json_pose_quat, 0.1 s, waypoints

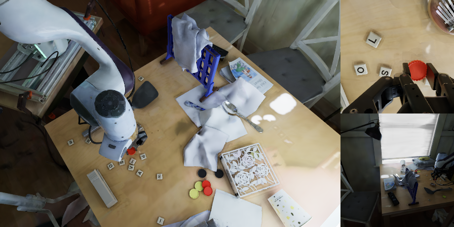R 525 -344 38, -2 -1 -100, 72 69 -3, 31. Camera 738 -534 820, -14 43 -89, 95 30 0
{"arm": {"position": [0.525, -0.344, 0.038], "rotation": [0.009, -0.395, -0.919, 0.010], "gripper": 0.031}}

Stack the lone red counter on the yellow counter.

{"arm": {"position": [0.526, -0.339, 0.043], "rotation": [0.004, -0.394, -0.919, 0.001], "gripper": 0.000}}
